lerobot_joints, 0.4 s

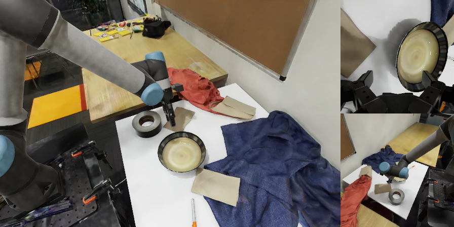R joints -182 -56 109 -136 -119 15, 546 -6 108, -13 -48 -87, -23 -84 50, 85. Camera 308 -492 711, 31 63 -71, 84 -53 -10
{"j1.pos": -182.2, "j2.pos": -55.5, "j3.pos": 109.0, "j4.pos": -136.3, "j5.pos": -119.0, "j6.pos": 14.9, "grip.pos": 100}

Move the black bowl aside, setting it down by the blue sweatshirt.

{"j1.pos": -182.1, "j2.pos": -55.3, "j3.pos": 109.0, "j4.pos": -136.3, "j5.pos": -119.0, "j6.pos": 14.9, "grip.pos": 95}
